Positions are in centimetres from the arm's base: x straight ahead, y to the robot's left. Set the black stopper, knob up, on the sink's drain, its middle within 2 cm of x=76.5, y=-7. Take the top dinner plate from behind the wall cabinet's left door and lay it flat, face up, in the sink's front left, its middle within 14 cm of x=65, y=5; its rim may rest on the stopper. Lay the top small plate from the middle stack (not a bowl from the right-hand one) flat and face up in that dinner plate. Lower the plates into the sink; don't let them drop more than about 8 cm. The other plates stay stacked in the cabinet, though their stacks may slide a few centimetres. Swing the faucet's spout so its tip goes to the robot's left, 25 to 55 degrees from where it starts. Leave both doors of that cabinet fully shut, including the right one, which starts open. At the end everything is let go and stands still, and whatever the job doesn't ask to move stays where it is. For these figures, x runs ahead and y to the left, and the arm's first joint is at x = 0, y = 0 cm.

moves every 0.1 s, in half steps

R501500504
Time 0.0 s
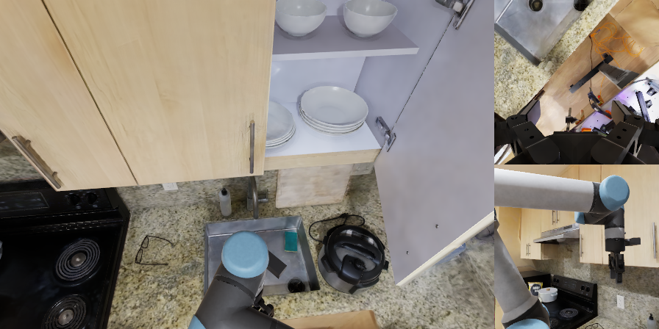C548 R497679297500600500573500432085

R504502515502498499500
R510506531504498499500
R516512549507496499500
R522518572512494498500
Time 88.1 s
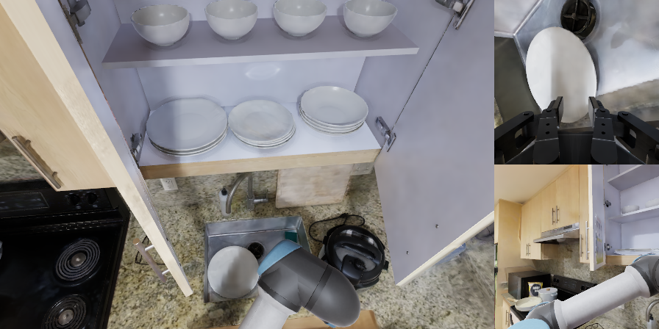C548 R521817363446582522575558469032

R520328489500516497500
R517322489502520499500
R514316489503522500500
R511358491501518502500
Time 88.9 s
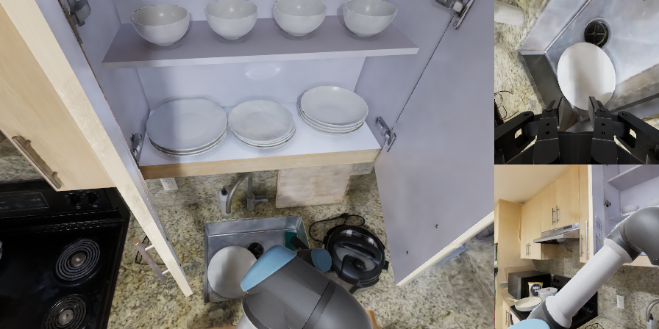C548 R524778361450581531569559458032

R500352490507522505500
R500348490508524507500
R500334490506526508500
R498322488508530509500
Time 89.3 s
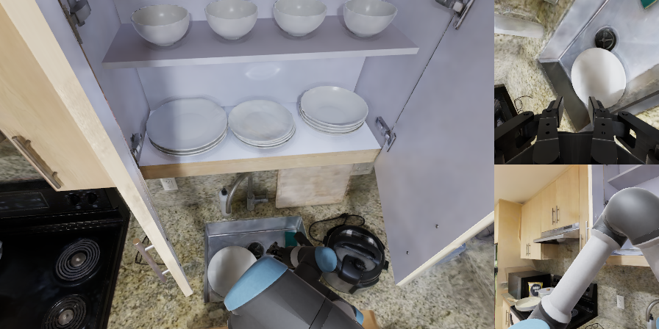C548 R523760360451578538563562454032

R498360491506524508500
R497356490506524508500
R497352490506524508500
R498338488508526507500
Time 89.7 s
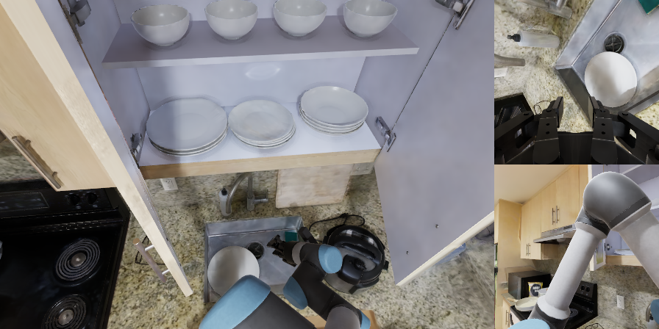C548 R523742360453576546556565449032

R497320490509528508500
R498358491508524507500
R498350491508524507500
R496344495509526508500
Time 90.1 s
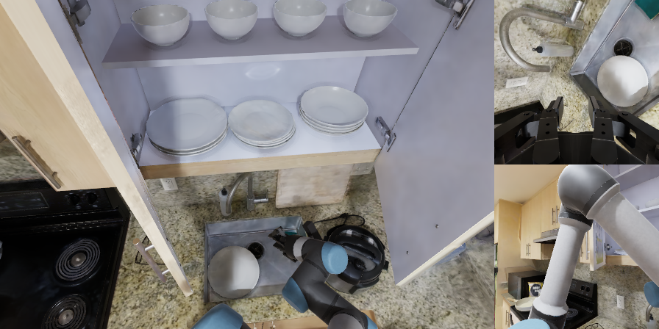C548 R522723359456573553549569446032

R497328500509528508500
R495318507510530510500
R495358507509524508500
R497354513509524508500
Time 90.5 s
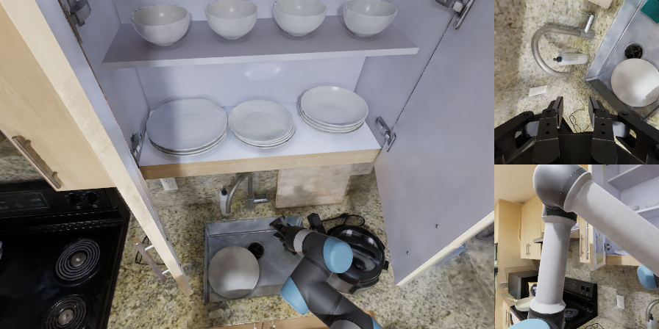C548 R522706359460569560541572444032

R496354521512526508500
R495344529513528507500
R494336541516530507500
R493334549516530507500
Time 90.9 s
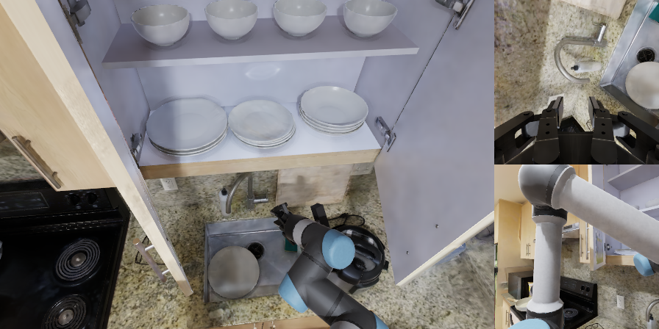C548 R521687363465565568531576443032

R492336558519530508500
R493340565519528508500
R492342576522530508500
R492344586523530507500
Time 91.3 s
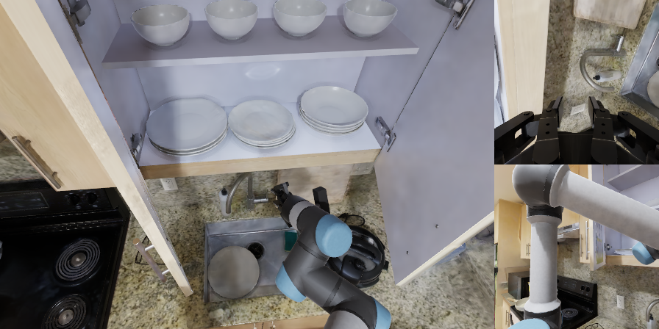C548 R521668371472558576521581446032

R491342594525530508500
R493378575519524505500
R493378577521524506500
R494374582521526506500
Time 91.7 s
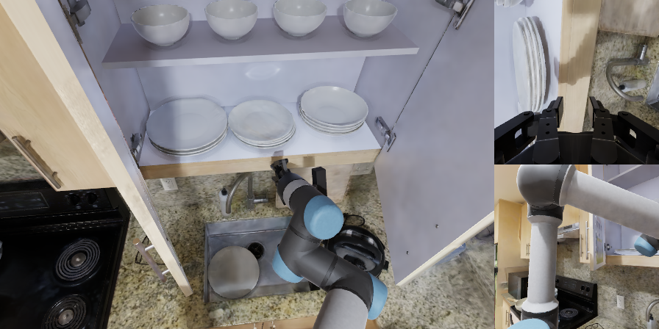C548 R520652381479550584513586451032

R493364590522528508500
R497390572518522506500
R497420551514516504500
R498452530507508502500
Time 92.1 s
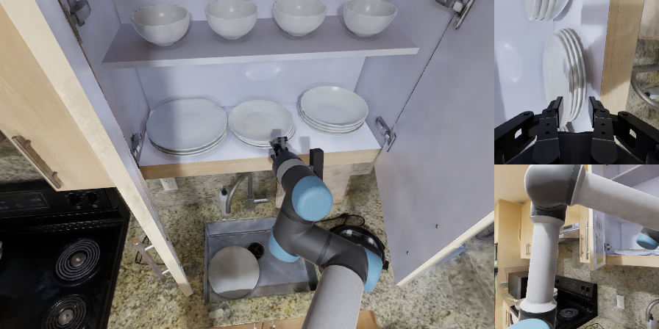C548 R519639389486543589507590457032

R499474514504504502500
R501486507
R501492502
R501496502
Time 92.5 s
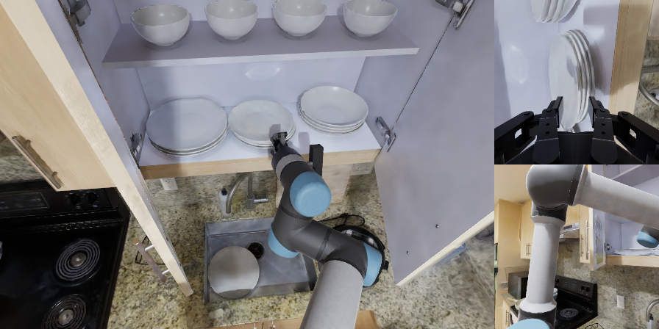C548 R519637391487542590506591458032

hold
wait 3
R495506504499504498500
R485512520497512497500
R467520539496524498500
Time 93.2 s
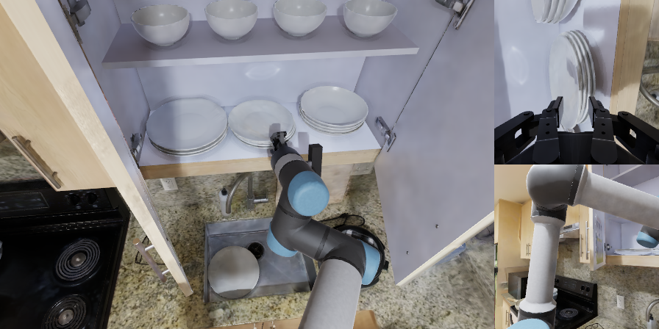C548 R519637391488542590505591458032

R450524553496536498500
R435522560499544498500
R432518555503546500500
R440510543504540502500
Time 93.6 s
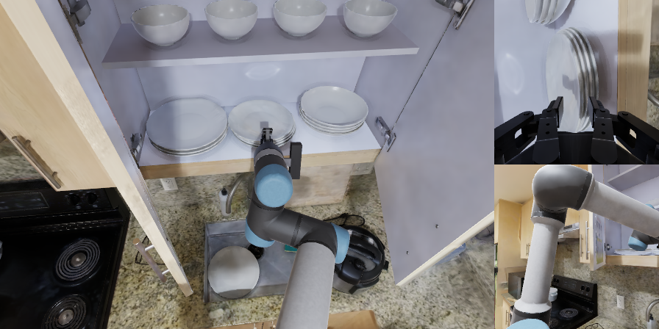C548 R512640398504544590499590456032

R457506530504528502500
R473502517503518500500
R486500508503510500500
R493500503
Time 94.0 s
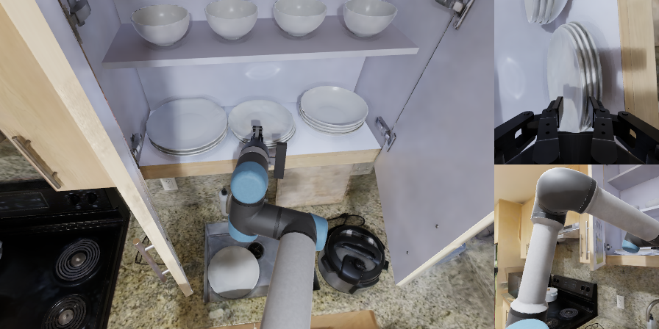C548 R508640401512542590494591458032

hold
hold
hold
hold
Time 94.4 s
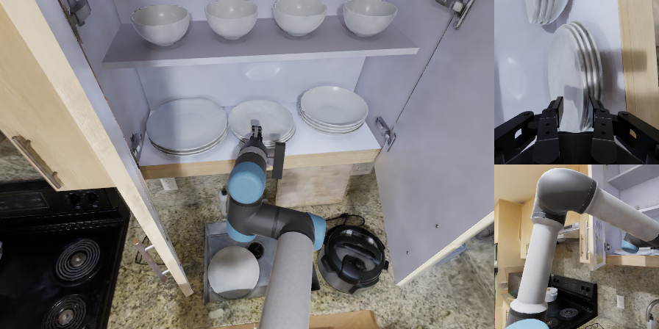C548 R507640401513542590494591459032

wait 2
R501502502
R503504503
R501506504
R501506504
R502504506
R502502506
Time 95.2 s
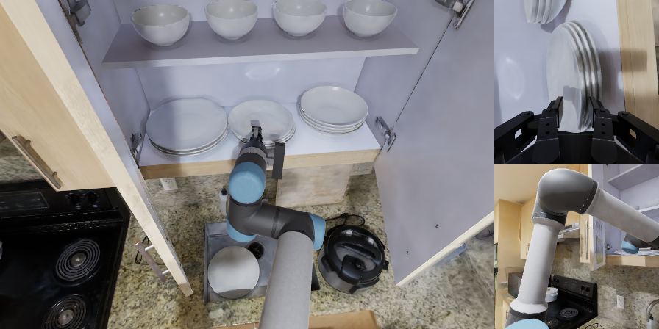C548 R507641402513542590494591458032

R502502506
R502500506
R502500506
R501498507
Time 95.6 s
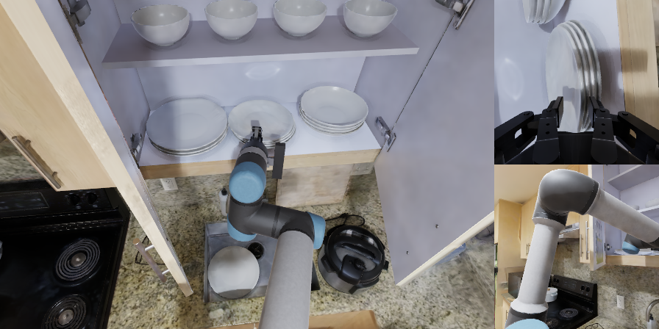C548 R507642402513542590494591458032

R501498507
R501498507
R501498507
R501500507
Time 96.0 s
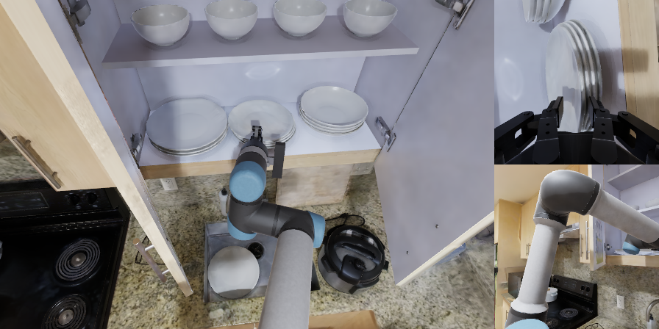C548 R508642403513542590494591458032

R501500507
R501500504
R502498506
R502498506
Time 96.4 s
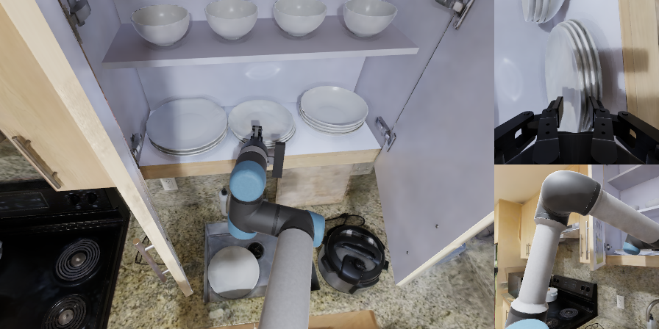C548 R508642404513542590494591458032

R501496507
R502496509
R502498509
R502498509
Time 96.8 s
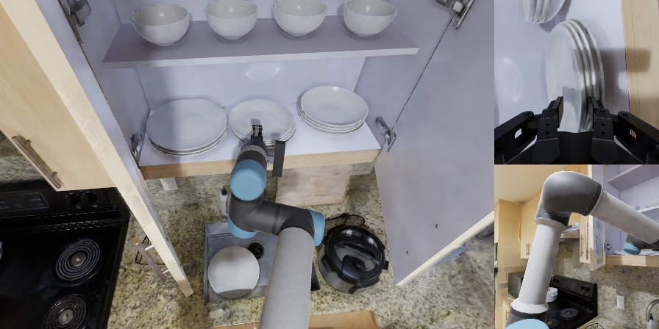C548 R508642405513542590494591459032

R501496504
R500494503
R500494500
R500492500
R500492500
R500490500
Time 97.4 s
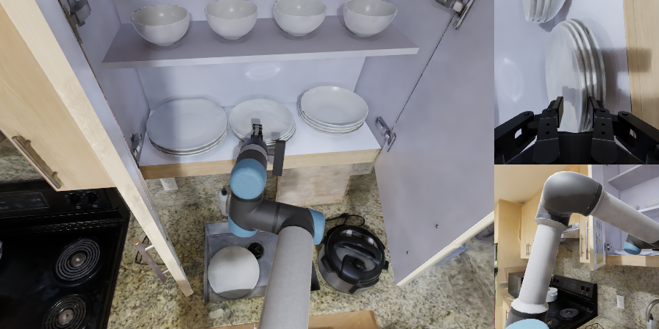C548 R508642405513542590494591458032

R500488500
R500486500
R500484500
R500484500
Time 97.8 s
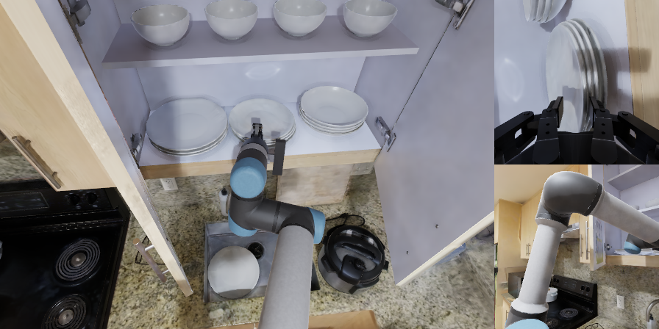C548 R508642405513542590494591458032

R500484500
R500482500
R500482500
R500482500
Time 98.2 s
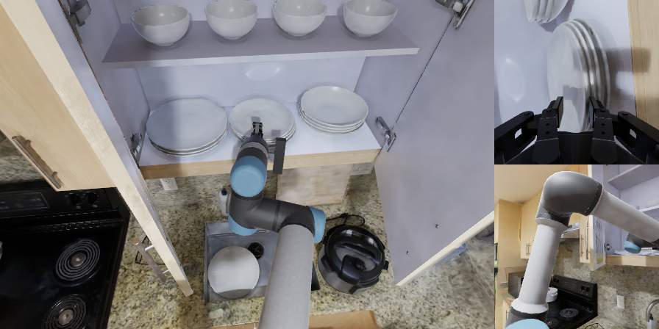C548 R508641406513542590494591458032

R500482500
R500482500
R500482500
R499484498
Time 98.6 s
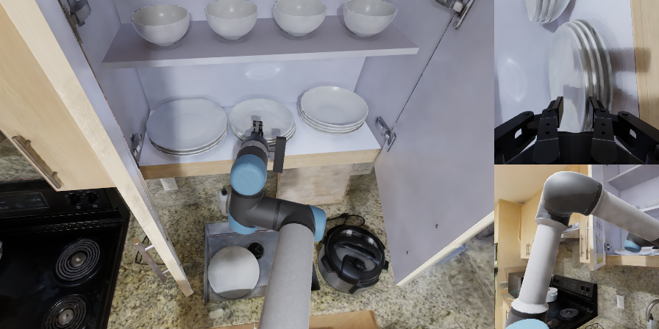C548 R508640406513542590494591458032

R500484500
R498484501
R500484503
R500484503
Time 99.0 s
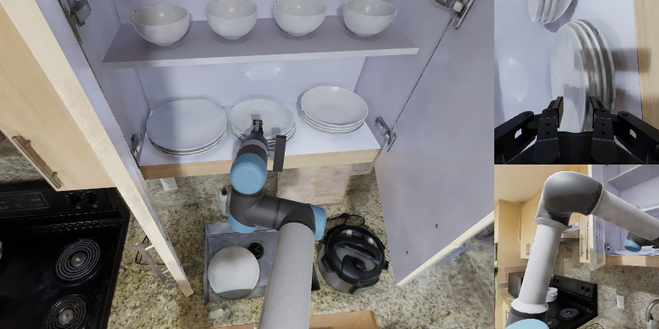C548 R508639406513542590494591458032

R500484503
R501486504
R501488504
R501488504
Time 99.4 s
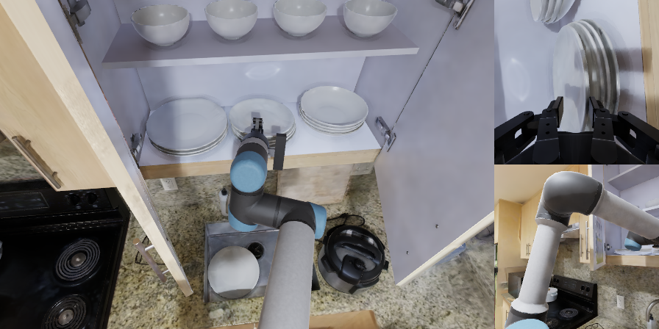C548 R508638406513542590494591458032

R501490504
R500492503
R500494503
R500496500
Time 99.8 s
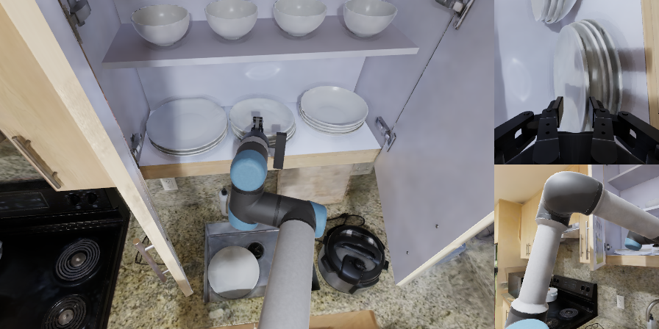C548 R508637407513542590494591458032

R500496500
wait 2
R500496510
R502498519
R503498529
R505500535
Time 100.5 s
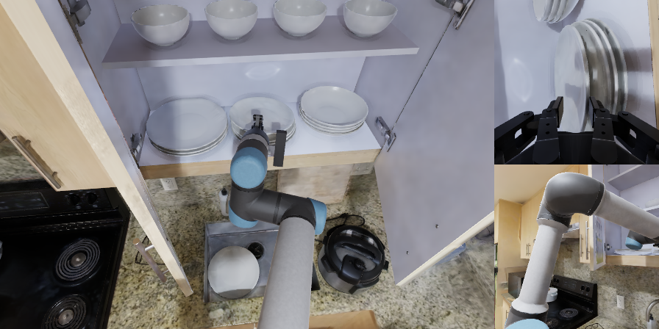C548 R508636408513542590494591459032

R506502536
R505504535
R505506532
R503508529
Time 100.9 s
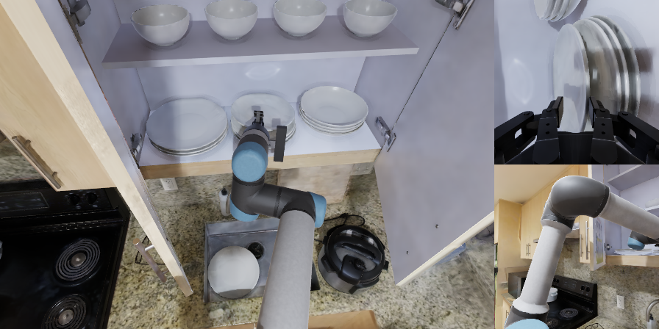C548 R509636412513542590494591459032

R503508526
R503510526
R503510523
R503510523
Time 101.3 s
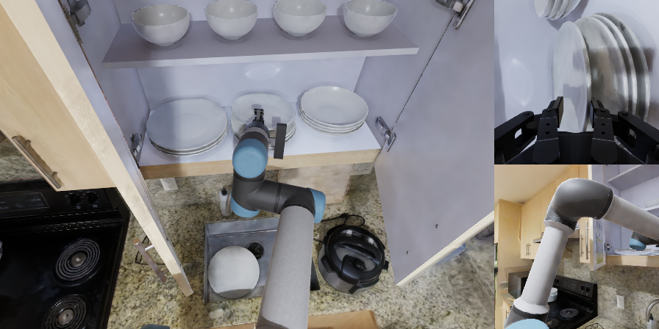C548 R509637416513542590494591459032

R502508519
R503508513
R501504504
R499502496
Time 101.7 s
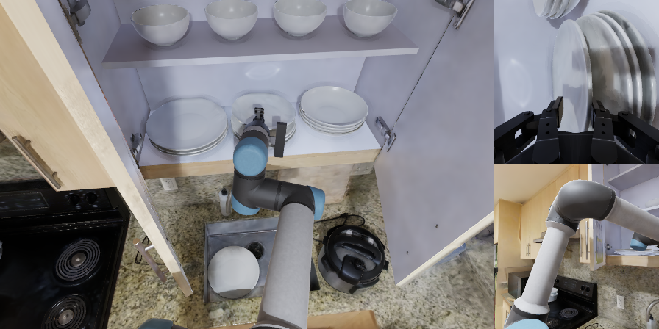C548 R510638417513542590494591459032

R498502491
R497500487
R498500488500500500469
R500500490500500500469
R499500493500500500469
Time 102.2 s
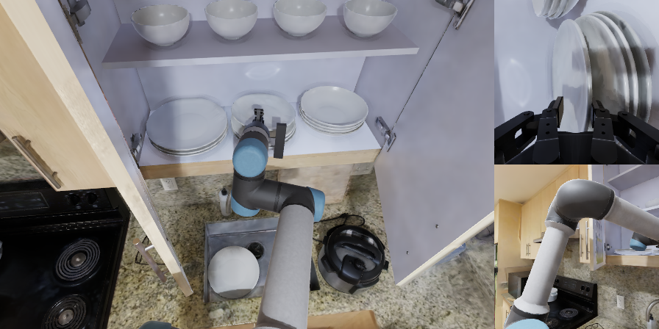C548 R509638416513542590494591458031

R501500494
R501498494500500500482
R500498497500500500494
R500498497500500500494
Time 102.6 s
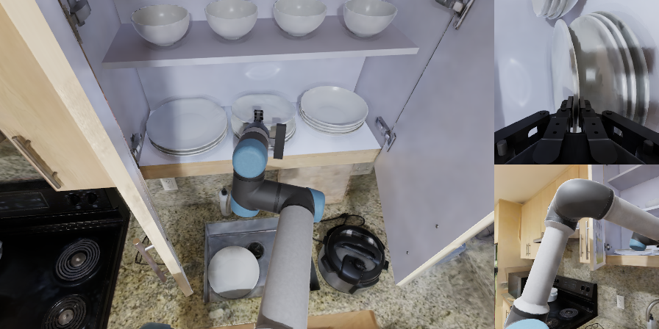C548 R509638416513542590494591458006

R502498499500500500494
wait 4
R499492498
R499484496
R499478493
R498470491
R496460483
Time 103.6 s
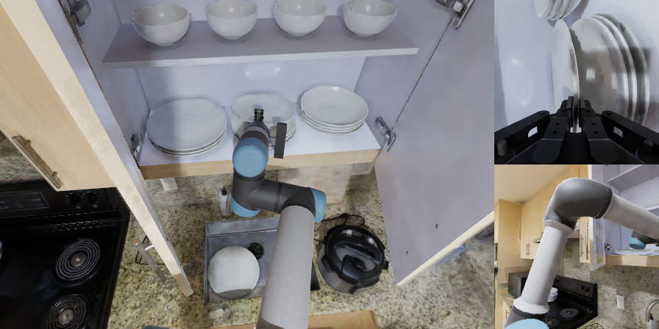C548 R509636415513543590494591458006

R496450475
R495440468
R495434463
R496448470
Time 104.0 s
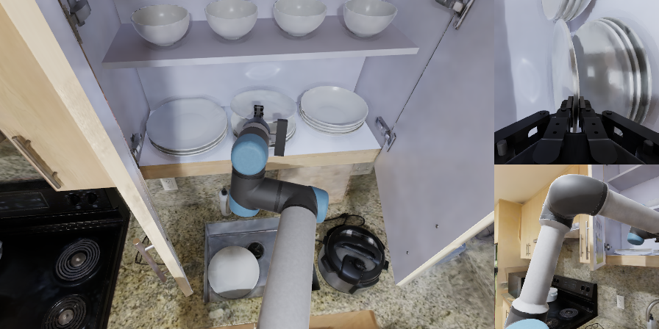C548 R509630411513543590494590458006

R498462478
R498476488
R498486494
R499492498
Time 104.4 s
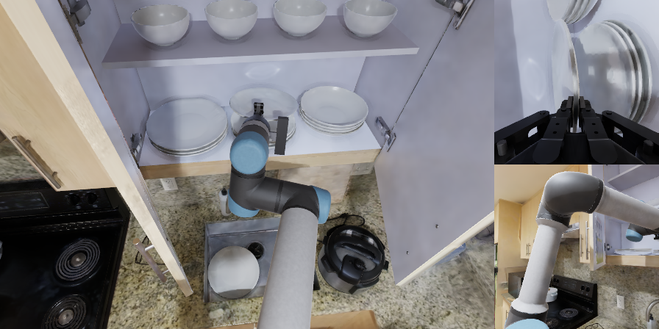C548 R508627409513542590494591458006

R500494500
hold
hold
hold
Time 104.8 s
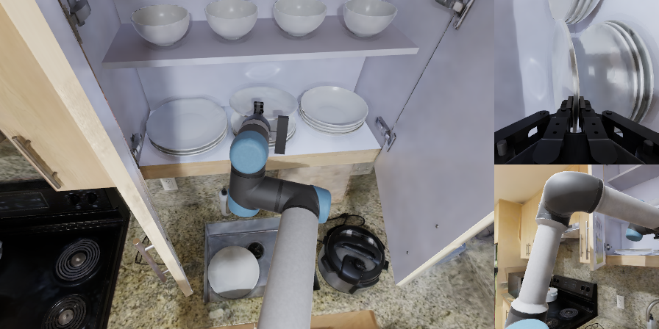C548 R508626409513542590494591458006

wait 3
R503502497499498498494
R508498488495496497494
R516490472489492493494
R525482451481488489494
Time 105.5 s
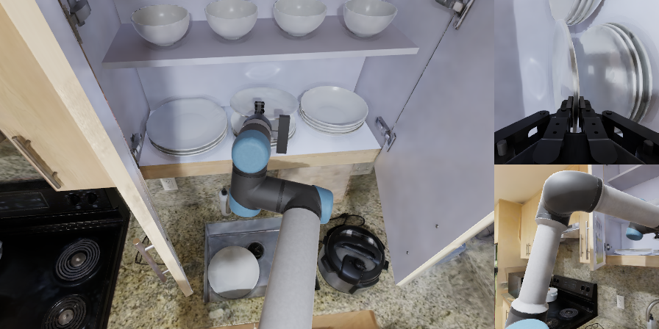C548 R509625408512544589496590457006

R532474428476482486494
R537468406471476483494
R538460382468472482494
R533456360465466482494
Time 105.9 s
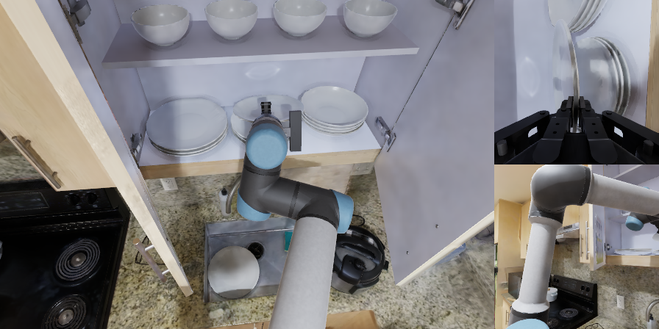C548 R514622398508553585506584447006

R525454341465462485494
R513452325466460486494
R498452314468458490494
R483452308472458494494
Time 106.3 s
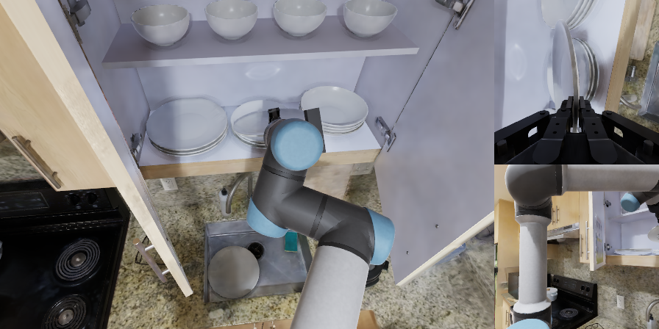C548 R516616378498564577521575437006

R471454308477458498494
R459458315480460501494
R450462327485462504494
R447466345490466503494
